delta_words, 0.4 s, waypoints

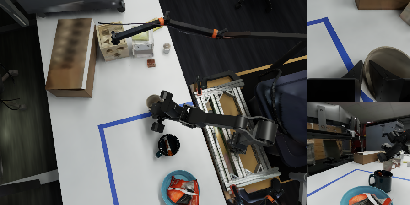R -12 947 225, -71 63 29, 26 -14 95, 7. Camera 1078, 0 96 26, 100 0 0

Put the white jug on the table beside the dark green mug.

R right 15 down 30 near 10 tipaway 0 close 7
